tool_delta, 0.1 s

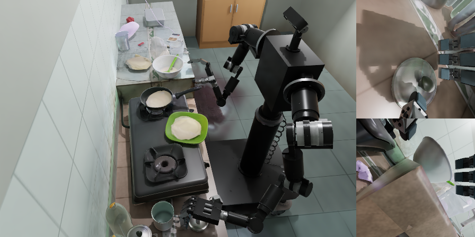R 109 1079 1521, -93 37 -8, 20 28 -94, 114, tips -112 -40 144, -161 -173 131, -136 -195 131, -109 -214 123. L 101 1269 553, -5 99 -14, -94 -10 -34, 60, tips -113 60 134, -121 128 136, -95 146 135, -71 165 128. Camera 1310, 0 71 71, 100 0 0

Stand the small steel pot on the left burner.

R500500500500500500500i500500500m500500500r500500500 L504501487500500499499t500500500i500500500m499501500r500500500
